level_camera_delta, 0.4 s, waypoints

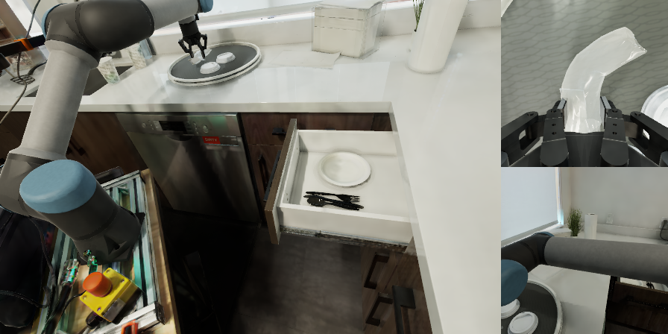R -313 360 1214, -2 99 13, 100 1 10, 36. Camera 420, -11 67 73, 99 16 0

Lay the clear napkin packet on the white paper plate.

R501464500501500500464
